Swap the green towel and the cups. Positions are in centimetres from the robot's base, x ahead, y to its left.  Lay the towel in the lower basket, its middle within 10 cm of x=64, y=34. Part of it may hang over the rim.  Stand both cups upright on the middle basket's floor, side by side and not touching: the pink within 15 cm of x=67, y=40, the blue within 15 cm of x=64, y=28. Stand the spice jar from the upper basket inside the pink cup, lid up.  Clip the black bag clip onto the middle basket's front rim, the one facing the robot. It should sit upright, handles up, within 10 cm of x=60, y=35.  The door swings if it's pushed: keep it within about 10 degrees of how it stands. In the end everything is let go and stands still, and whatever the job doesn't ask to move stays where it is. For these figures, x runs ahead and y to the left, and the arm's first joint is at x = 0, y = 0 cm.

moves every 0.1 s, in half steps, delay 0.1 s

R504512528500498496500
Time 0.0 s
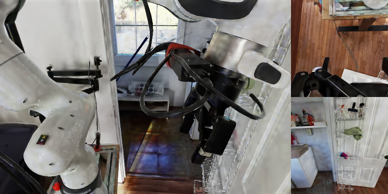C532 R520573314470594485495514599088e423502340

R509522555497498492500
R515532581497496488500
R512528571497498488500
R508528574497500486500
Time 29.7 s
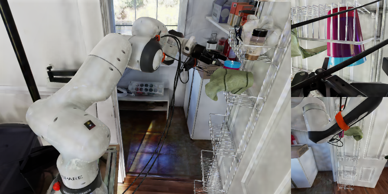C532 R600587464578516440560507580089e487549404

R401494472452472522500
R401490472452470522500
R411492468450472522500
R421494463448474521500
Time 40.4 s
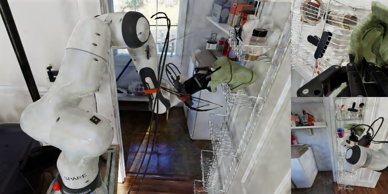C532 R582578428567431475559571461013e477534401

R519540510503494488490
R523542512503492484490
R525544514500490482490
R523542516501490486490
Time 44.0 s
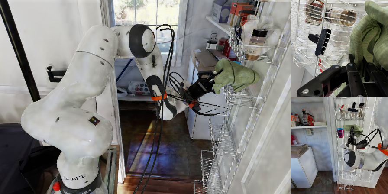C532 R586579430559422478569563465013e482543404

R492442499497502488490
R488440501495502486490
R486452501495502488490
R486468501495502490490
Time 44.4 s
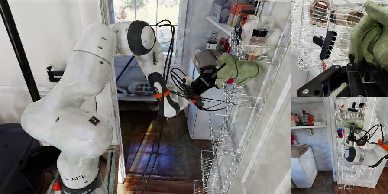C532 R587572429557421478571561465013e481540403

R486482501495502492490
R484490503496502494490
R484492503496502494490
R484490505496502494490
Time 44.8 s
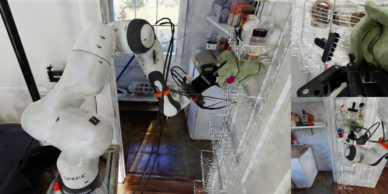C532 R586571429556420478572560465013e481539402

R488490503496502494490
R492494503
hold
hold
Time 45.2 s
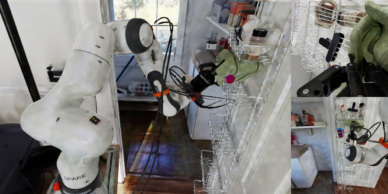C532 R585570430554419479573558463013e480539403

hold
hold
hold
hold
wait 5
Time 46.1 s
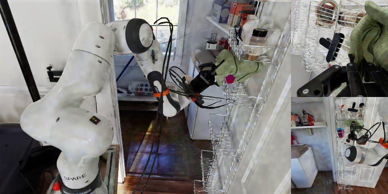C532 R585570429554419479573558463013e480539403

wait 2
R474498506
R445498513
R419500519
R403504518
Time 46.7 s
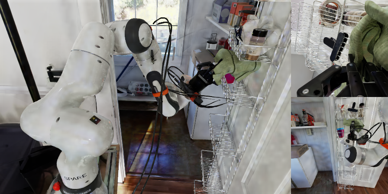C532 R580570432552417480574556463013e478539404

R403504514
R404504508501502516490
R408502504500502524490
R408500502499500532490
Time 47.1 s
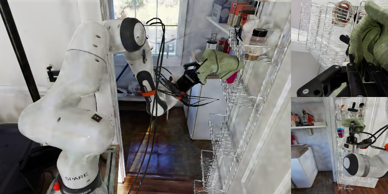C532 R566572437554418481573557463013e472537405

R429494494500500528490
R437510491501498534490
R443530491502496544490
R461560493504494552490
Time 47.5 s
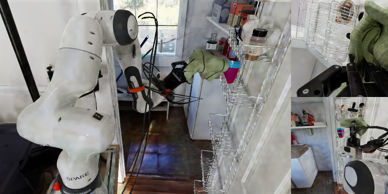C532 R554574440563425482566565463013e466531402

R473578494505492558490
R493590493507492558490
R507594491509492557490
R513572487508494545490
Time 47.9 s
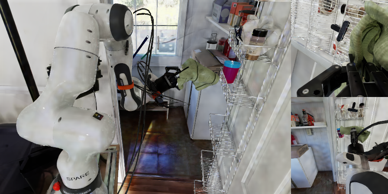C532 R551588442582445485548581466013e464526399

R521574484510496541490
R527580482512496543490
R525570482511496537490
R531572481513496533490
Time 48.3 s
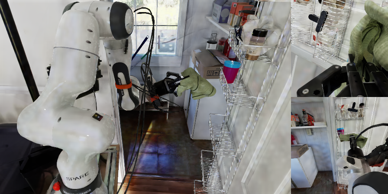C532 R554598442589457486536587468013e464525398

R538574479513496531490
R536568481513496529490
R546570480512496523490
R557572483512496519490
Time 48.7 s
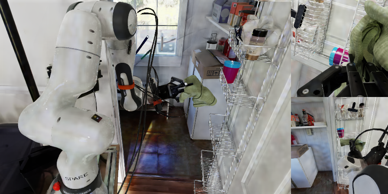C532 R561608440594469485526592470013e468526398

R561574487509494515490
R573576488509496511490
R579574489509496509490
R586574491509498507490
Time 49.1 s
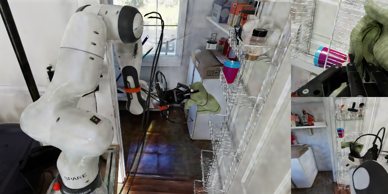C532 R568615437595472486523593471013e473529398

R566558494508498505490
R566558494508498505490
R570560494509498507490
R572562494509496507490
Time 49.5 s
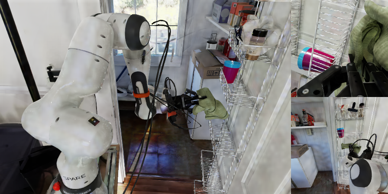C532 R578622436595473486522593471013e478535401

R581564489509498507490
R585566487509498507490
R573558490509498507490
R552562496509498507490
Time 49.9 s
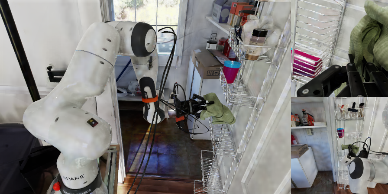C532 R589629434596474486521593471013e483541402

R530568501509498509490
R516574505509496509490
R510578505509496509490
R512578503511498509490
